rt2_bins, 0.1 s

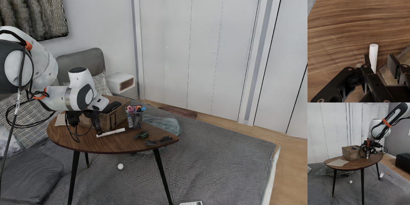R 611 158 39, 26 4 -96, 64 74 21, 35. Camera -92 -462 584, 83 38 -40, 41 -91 -1

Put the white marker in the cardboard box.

0 130 127 123 128 128 128 154
